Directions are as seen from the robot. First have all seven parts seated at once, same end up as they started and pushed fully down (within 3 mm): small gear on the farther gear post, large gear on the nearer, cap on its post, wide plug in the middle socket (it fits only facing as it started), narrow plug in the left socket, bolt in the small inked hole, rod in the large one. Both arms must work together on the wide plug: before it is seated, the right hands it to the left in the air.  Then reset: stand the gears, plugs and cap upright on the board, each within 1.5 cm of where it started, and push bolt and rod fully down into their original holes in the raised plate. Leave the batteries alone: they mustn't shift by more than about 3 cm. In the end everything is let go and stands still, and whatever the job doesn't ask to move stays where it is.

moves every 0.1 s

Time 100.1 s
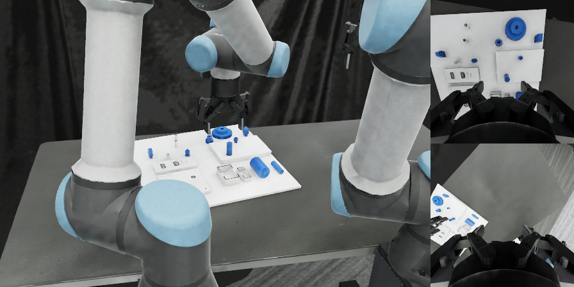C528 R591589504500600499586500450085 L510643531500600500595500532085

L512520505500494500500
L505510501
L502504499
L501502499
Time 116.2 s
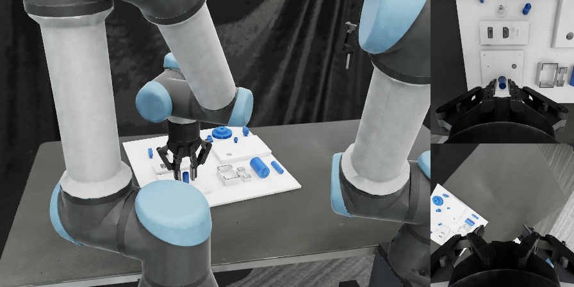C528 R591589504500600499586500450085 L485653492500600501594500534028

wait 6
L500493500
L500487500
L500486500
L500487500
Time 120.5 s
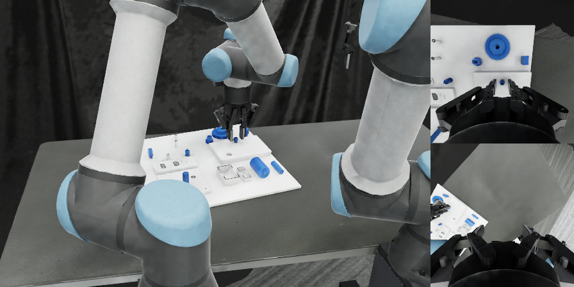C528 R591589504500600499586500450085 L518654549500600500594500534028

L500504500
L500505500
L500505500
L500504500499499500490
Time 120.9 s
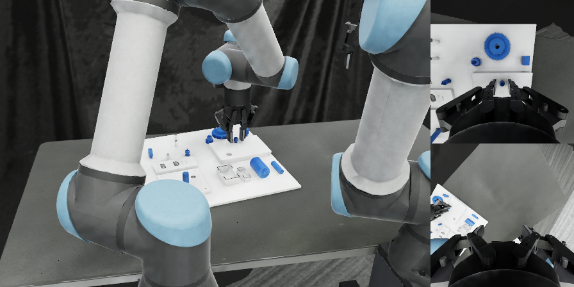C528 R591589504500600499586500450085 L518655549500600500594500534028

L500502500499499500490
L500500500500500500491
hold
hold
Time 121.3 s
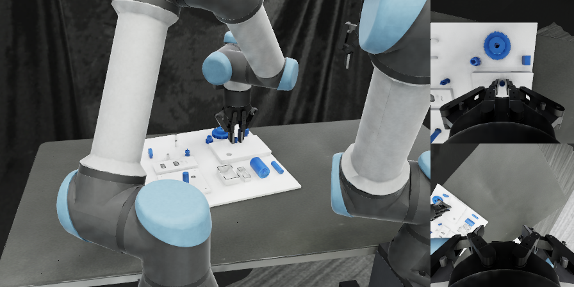C528 R591589504500600499586500450085 L518656549500600500594500535018

hold
L500498501500500500482
L500498501500500500482
L500499501500500500482
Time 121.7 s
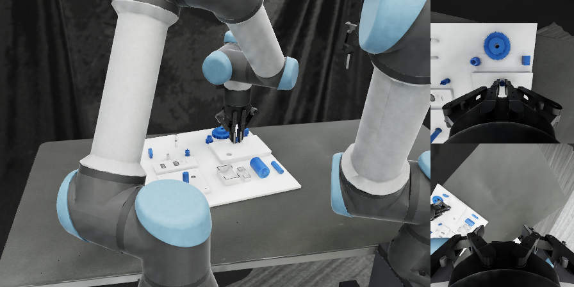C528 R591589504500600499586500450085 L518656549500600500594500535012

L499499500500500500489
L499499500500500500489
L499499500500500500489
L500497500
L500495501
L500493501
L500493501
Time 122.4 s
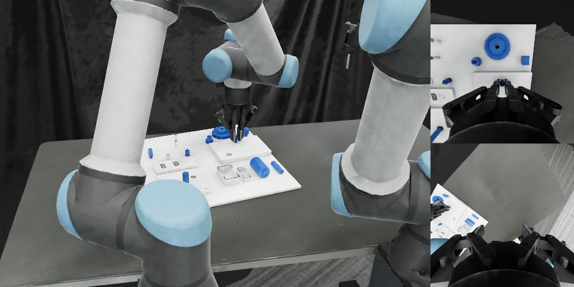C528 R591589504500600499586500450085 L518654549500600500594500534012

L500492500
L500492500
L500489500
L500486500
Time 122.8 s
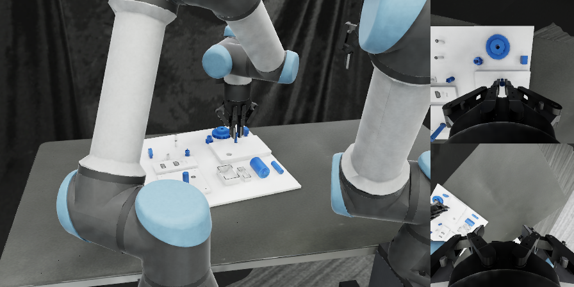C528 R591589504500600499586500450085 L518651549500600500594500534012

L500489500
L500494501
hold
hold
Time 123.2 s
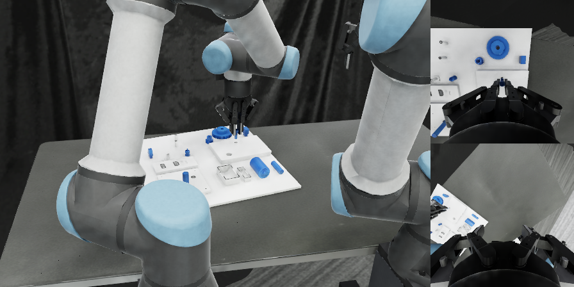C528 R591589504500600499586500450085 L518649549500600500594500534012

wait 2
L495499494
L484499479
L469499458
L456500439
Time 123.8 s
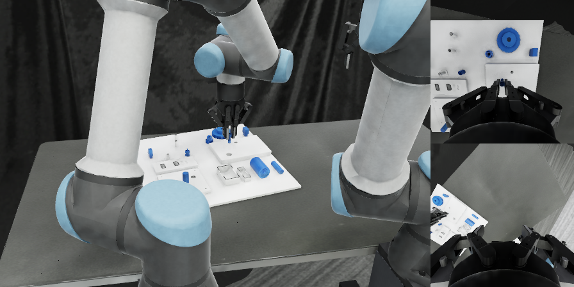C528 R591589504500600499586500450085 L513649542500600500594500535012

L450502426
L449506419
L453508422
L462509435
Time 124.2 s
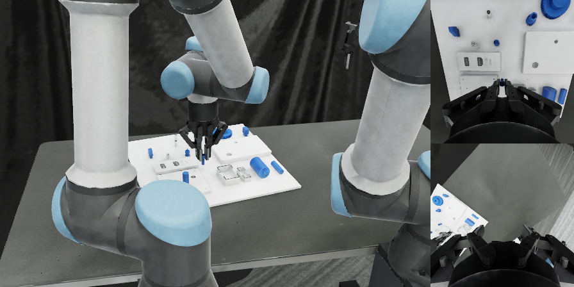C528 R591589504500600499586500450085 L493651511500600500594500535012

L476507457
L489504480
L497501495
hold
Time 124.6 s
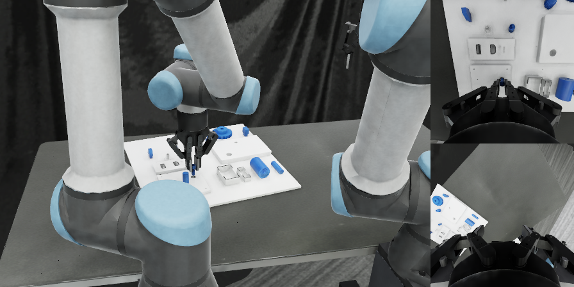C528 R591589504500600499586500450085 L489652503500600500594500535012

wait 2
L500501499
L500502499
L500503499
L500503499
L500503499
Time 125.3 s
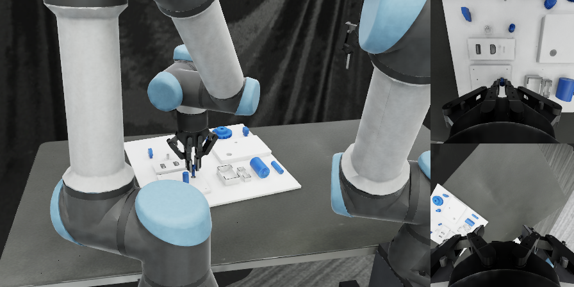C528 R591589504500600499586500450085 L489652503500600500594500535012

L500503499
L500504499
L500504499
L500504499
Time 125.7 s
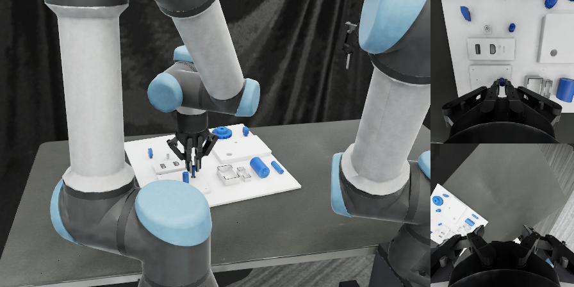C528 R591589504500600499586500450085 L489653504500600500594500535012

L500504499
L500504498
L500505498
L500504499
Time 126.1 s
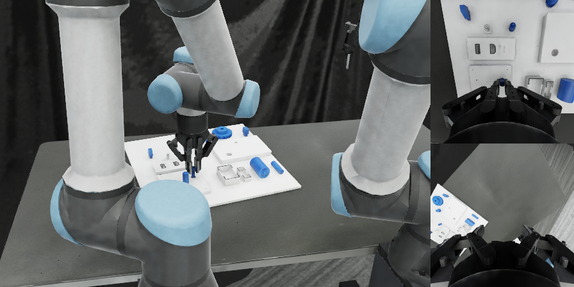C528 R591589504500600499586500450085 L489654503500600500594500535012

L500503500
L500502499
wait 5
L500501500
L500502500
L500504500
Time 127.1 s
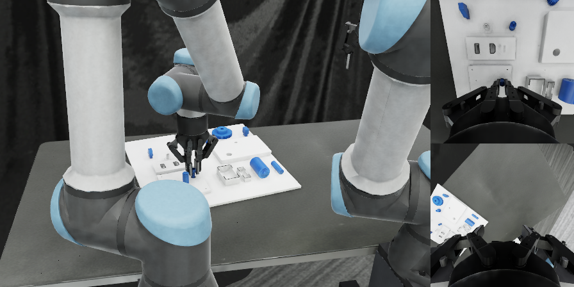C528 R591589504500600499586500450085 L489655503500600500594500535012

L500504500
L500503500
hold
L500500500500500500515
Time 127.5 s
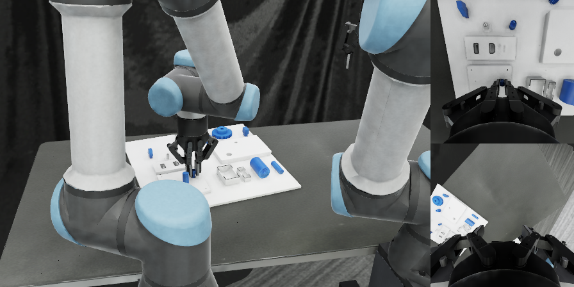C528 R591589504500600499586500450085 L489656503500600500594500535012

L500500500500500500515
L500500500500500500515
L500500500500500500507
hold
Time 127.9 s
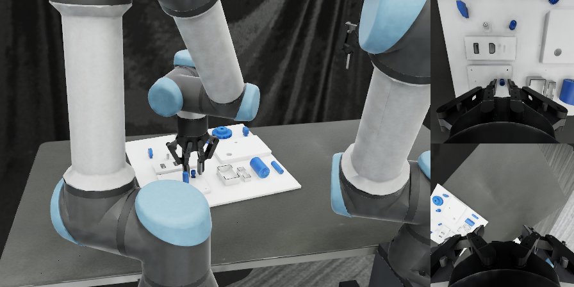C528 R591589504500600499586500450085 L489656503500600500594500535026

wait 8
L500495500
L500490500
L500487500
L500487500
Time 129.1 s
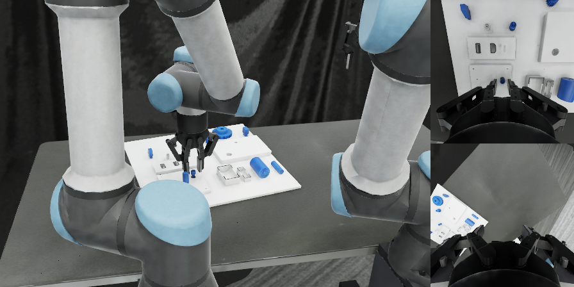C528 R591589504500600499586500450085 L489653503500600499594500535026

L500491501
L501495502
L501498502
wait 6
L499499510
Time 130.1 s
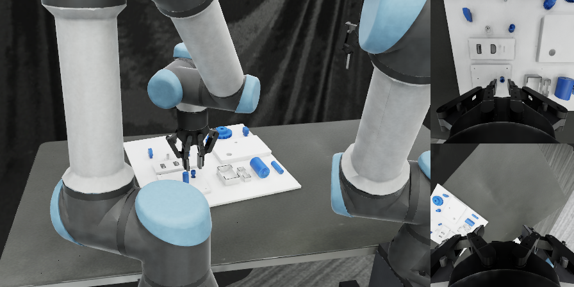C528 R591589504500600499586500450085 L489651504500600500594500535026

L497498534
L493499563
L487503580
L483507576
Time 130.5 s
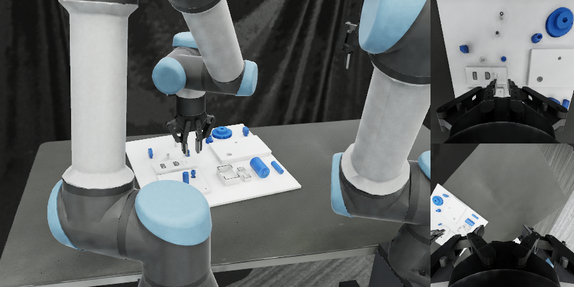C528 R591589504500600499586500450085 L486651526500600500594500534026

L485508554
L491506525
L497503505
L499502499
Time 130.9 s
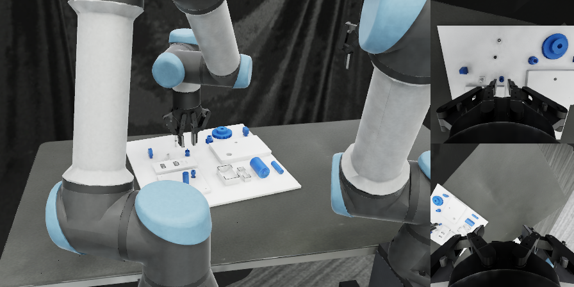C528 R591589504500600499586500450085 L484652536500600500594500534026

L499502499
L499502499
L499502499
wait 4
L499505500
L499509500
L500508500
L500507500
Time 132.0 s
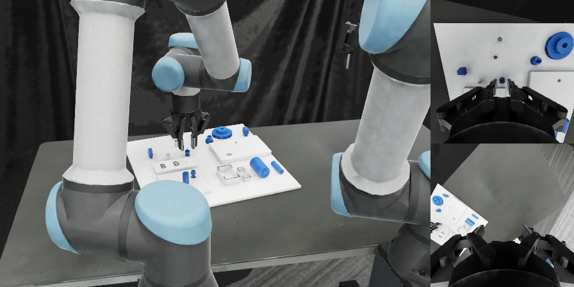C528 R591589504500600499586500450085 L483655536500600500594500535026

L500507500
L500508500
L500507499
L500506499
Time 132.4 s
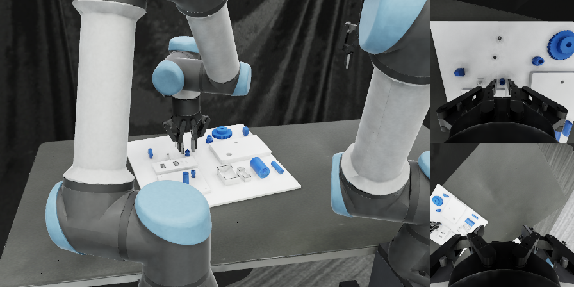C528 R591589504500600499586500450085 L483657536500600500594500535026

L500506500
L500505500
L500503500500500500492
L500501500500500500492
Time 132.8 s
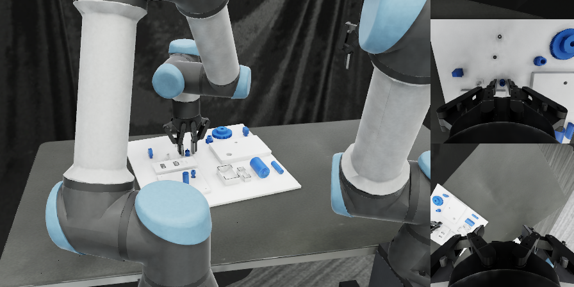C528 R591589504500600499586500450085 L483659535500600500594500535022

L500500500500500500493
hold
hold
hold
L500500500500500500481
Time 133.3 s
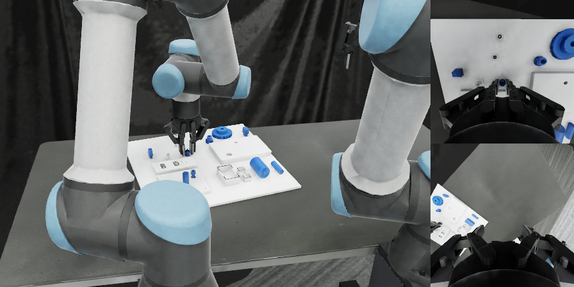C528 R591589504500600499586500450085 L483659535500600500594500535018

L500500500500500500481
L500499500500500500482
L500499500500500500488
L500499500500500500488
L500499501500500500488
L500494501
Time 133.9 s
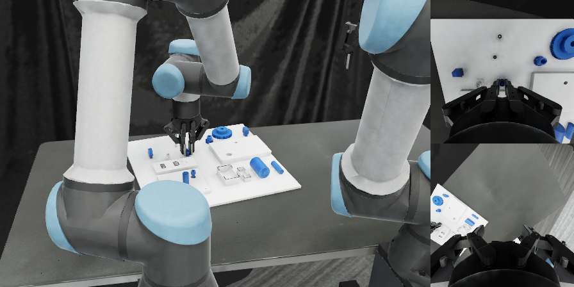C528 R591589504500600499586500450085 L483658535500600499594500535012

L500489500
L500486500
L501485501
L501490501
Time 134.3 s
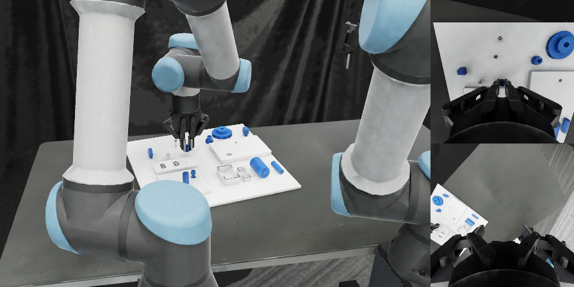C528 R591589504500600499586500450085 L483654535500600499594500535012

L501494501
hold
hold
L487498495
L461498484
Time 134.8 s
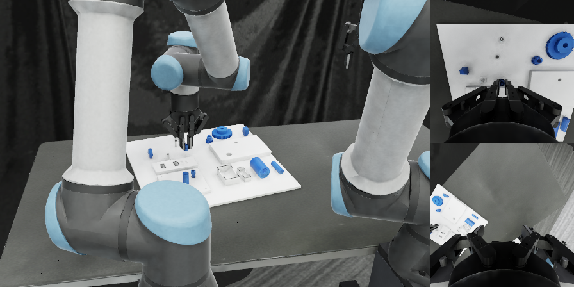C528 R591589504500600499586500450085 L480654534500600499594500535012

L451499479
L468499486
L491499496
hold
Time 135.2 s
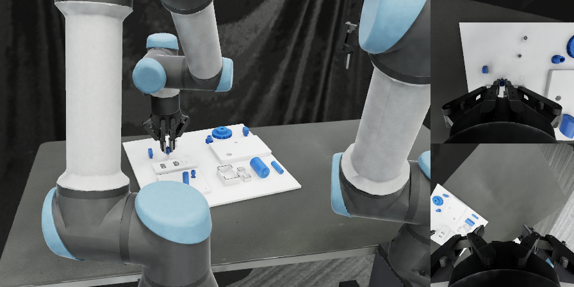C528 R591589504500600499586500450085 L470653530500600499594500535012

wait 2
L500500500
L500502499
L500502499
L500503499
L500503500
L500504500
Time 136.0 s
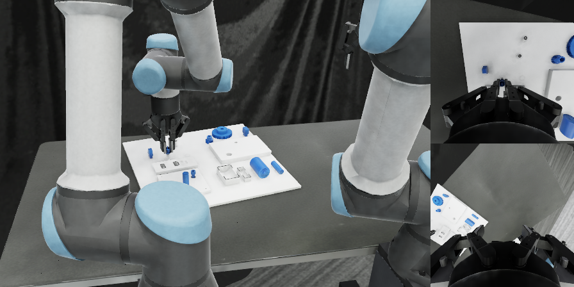C528 R591589504500600499586500450085 L470654530500600500594500535012

L500504499
L500505499
L500505499
L500505500
